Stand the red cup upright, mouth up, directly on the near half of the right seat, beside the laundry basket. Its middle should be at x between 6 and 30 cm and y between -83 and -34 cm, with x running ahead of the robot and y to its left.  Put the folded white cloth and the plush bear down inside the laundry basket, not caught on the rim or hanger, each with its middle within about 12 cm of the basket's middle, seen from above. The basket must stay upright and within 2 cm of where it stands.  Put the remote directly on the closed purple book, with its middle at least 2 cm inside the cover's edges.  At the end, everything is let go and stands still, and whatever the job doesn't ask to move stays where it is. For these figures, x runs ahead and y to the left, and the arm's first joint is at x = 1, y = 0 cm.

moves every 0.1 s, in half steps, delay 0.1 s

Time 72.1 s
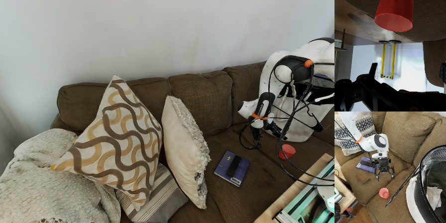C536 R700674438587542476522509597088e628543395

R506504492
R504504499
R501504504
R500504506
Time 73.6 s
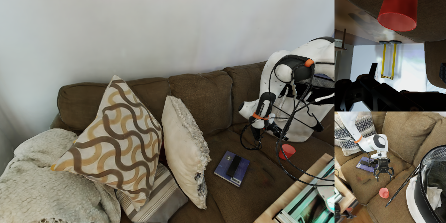C536 R701674437587542476522510597088e628542395

hold
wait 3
R498522494508508499500
R499544490516516499500
R499580485527526497500
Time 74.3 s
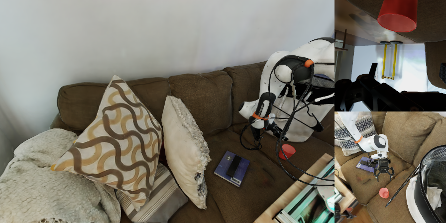C536 R701675437587543474524509597088e628544395

R501608485535534497500e497596511
R517620482535532497500e499608509
R532620483530526496500
R554600486523514494500
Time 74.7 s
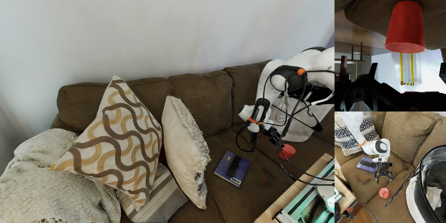C536 R701688432582547466540498592088e629553397

R565582487517508494500e501588497
R561558492513504496500e496568493
R552540497509500497500
R530522507506496498500
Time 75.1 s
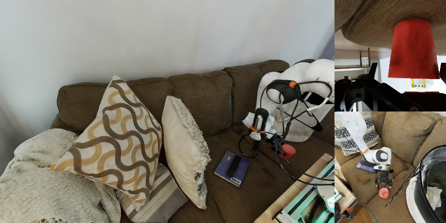C536 R710700428580548463546491588088e630565397

R512510511504494499500
R503502514504494499500e482510491
R500498513504494501500
R502498512504494499460
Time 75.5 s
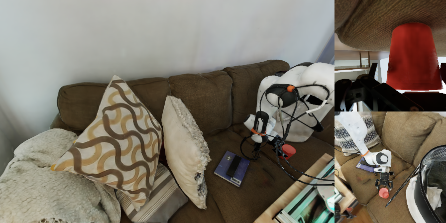C536 R712702428580548464546490588088e631568397

R503498509502494499460
R506498504502496499460
R504498501502498499460
R503498497500500500460
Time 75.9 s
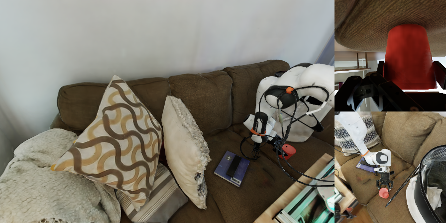C536 R712702429581548466544489589072e629569396

R503500497500500500460
R501500496500500500460
hold
hold
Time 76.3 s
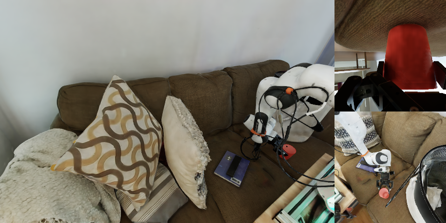C536 R712702429581548466543489589072e629569396

hold
hold
R506484498498502507490
R513470500496502514490
R515462499495502516490
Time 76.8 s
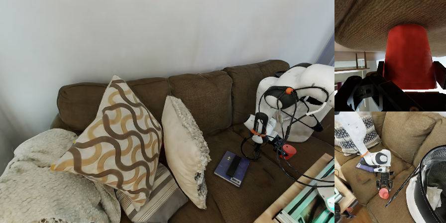C536 R713701429581548467543490590072e629568396

R514456497494504519490e512440511
R506464498494504515490e509450508
R499474496497504509490
R492484496498502507490
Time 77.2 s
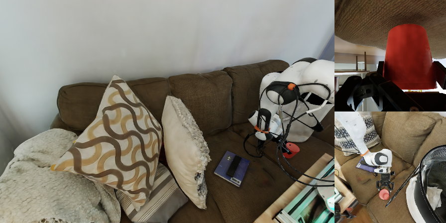C536 R716697429578552466543494590072e629564397

R490492495
R491492497
R491492497
R491494499
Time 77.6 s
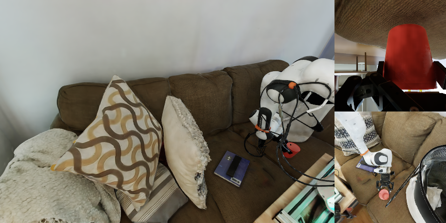C536 R716696429578553466543495590072e629562397

R491496499
R493498498
R497502497
R501502496
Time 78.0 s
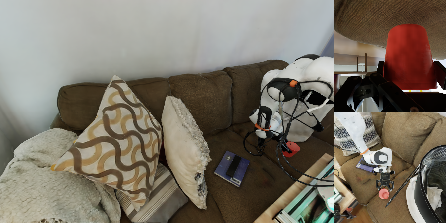C536 R715695429577554465544495590072e629561397

R503504497
R504502499
hold
hold
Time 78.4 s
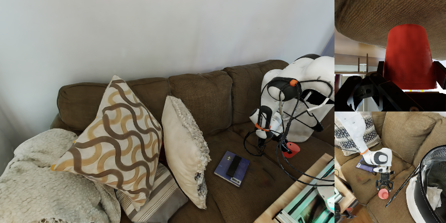C536 R715696428576554465545496589072e630560397

R499500504
R499500504
R499500504
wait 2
R518498504
R540498506
R561498507498500501490
R573498511
R575500515
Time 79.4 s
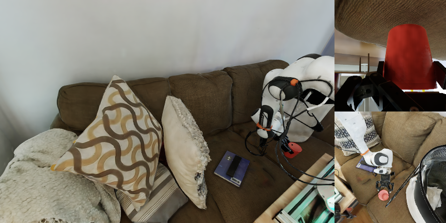C536 R719695428575554463546497589072e632560398

R558502514
R545510514499494498490
R536516513499492496490
R532520515501492496490
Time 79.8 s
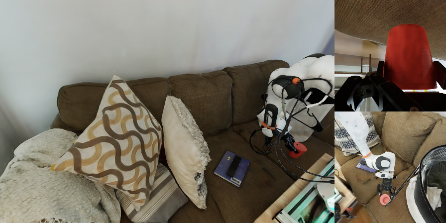C536 R726695428574555461547498588072e637560401

R532522515501492496490
R534520514501494496490
R530516513501494496490
R526518515501494496490
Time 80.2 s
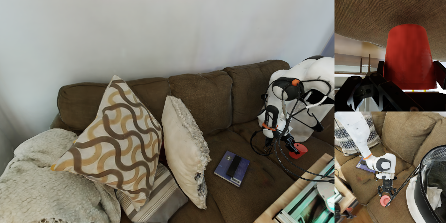C536 R728697429574555461547499588072e639562401

R522520514501494496490
R519520513501492496490
R516518511501494496490
R516514509501494496490
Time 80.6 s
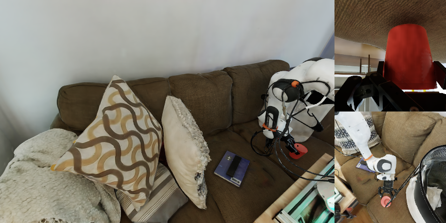C536 R729698429574555462547499588072e640564401

R516510509501494496517
R515508508501494496517
R513508508501494496517
R513506508501494496510
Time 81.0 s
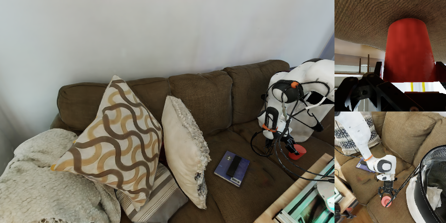C536 R729699429574555462546499589083e640565401

R513506508501496496500e504512501
R511504507e504508501
R506502504
hold
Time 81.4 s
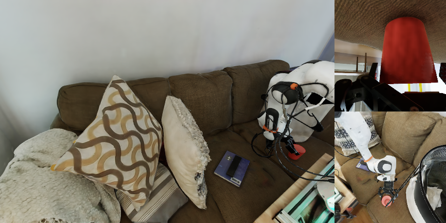C536 R731700430576554463544499590088e640566401

hold
hold
hold
hold
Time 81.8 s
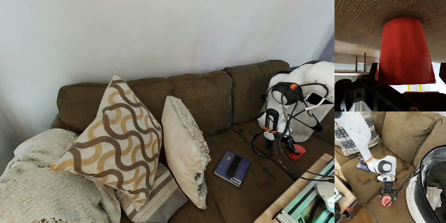C536 R731700431576553464544498590088e640567401

hold
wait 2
R479490501
R461478503
R435458513
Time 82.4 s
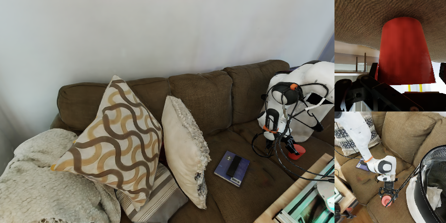C536 R731700431576554464544497590088e640566401

R414438520
R399404513
R393380502
R401372487
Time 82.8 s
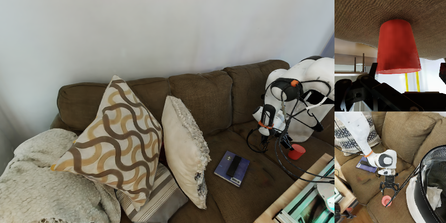C536 R722693437577554466543496590088e636561400

R410374475
R433396470
R453416467
R475444468
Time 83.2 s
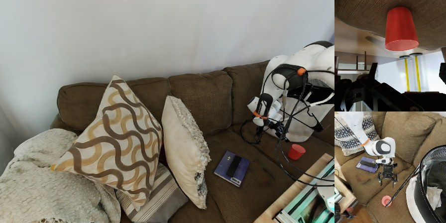C536 R709678438576554465544496590088e629547396

R488466470
R496478474
R496482476
R496484480
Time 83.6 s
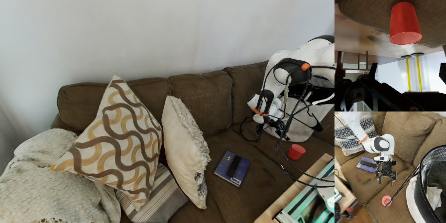C536 R707675437576555465545496589088e628543395

R494484483
R495484485
R494486489
R496492493
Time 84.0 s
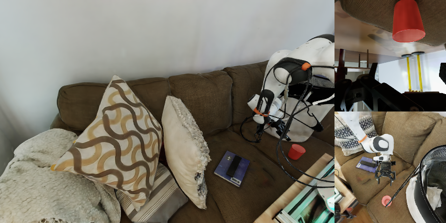C536 R707673435576554464545497589088e628542394

R499496496
hold
hold
R501504502
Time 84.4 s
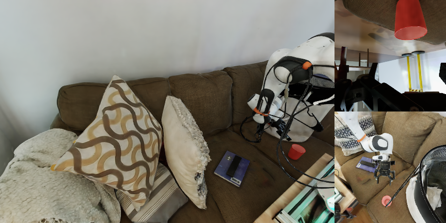C536 R706672434576553464545497589088e627541393

R501504502
R501504502
R501504502
R501504502
R501504502
R501504502
R501504502
R501504502
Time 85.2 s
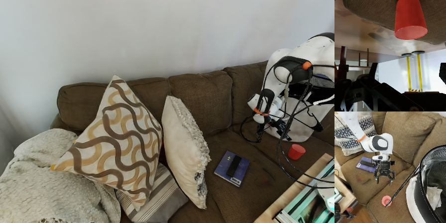C536 R707672434576553463545498590088e627541393

R501504502
R499504503
R499504503
R499504503
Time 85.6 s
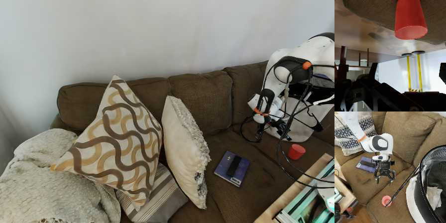C536 R707672434576553463545498589088e627541394

R499504503
R499504503
R499504503
R501504502
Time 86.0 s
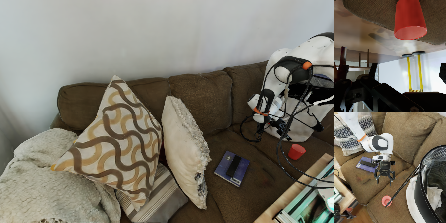C536 R707672434576554463545498589088e627541394

done
